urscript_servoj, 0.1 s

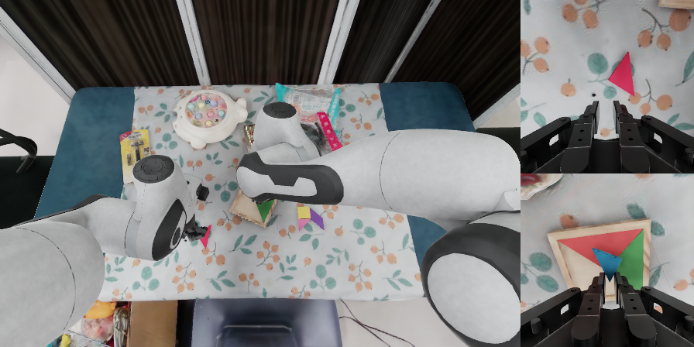R joints -18 39 39 -115 -15 134 16, 509 -19 45, -24 15 -96, -54 -84 0, 11. L joints -25 7 13 -149 -1 147 -35, 399 172 70, -13 4 -99, -35 -94 1, 18. Camera 226 -21 840, 41 -1 -91, -2 -100 0
servoj([-0.3163, 0.6732, 0.6865, -2.0086, -0.2623, 2.3443, 0.2821]) # right
rq_move(222) # right
servoj([-0.4279, 0.1241, 0.2189, -2.5930, -0.0211, 2.5736, -0.6113]) # left
rq_move(202) # left

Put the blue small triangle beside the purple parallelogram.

servoj([-0.3858, 0.6464, 0.7123, -2.0321, -0.2775, 2.2798, 0.1166]) # right
rq_move(254) # right
servoj([-0.4485, 0.1633, 0.2079, -2.5673, -0.0645, 2.5494, -0.7508]) # left
rq_move(203) # left
